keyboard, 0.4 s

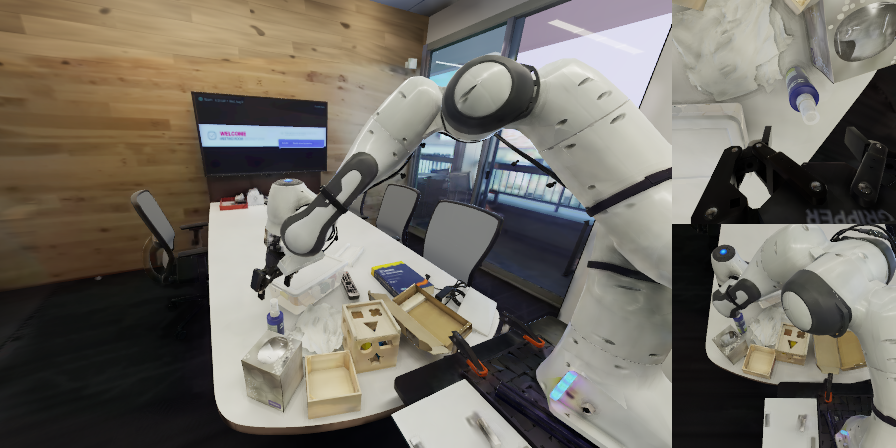R -174 441 621, -17 98 9, -64 -4 -77, 88. Camera 656, 1 34 94, 100 -2 0

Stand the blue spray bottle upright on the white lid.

> a1 s3 q1
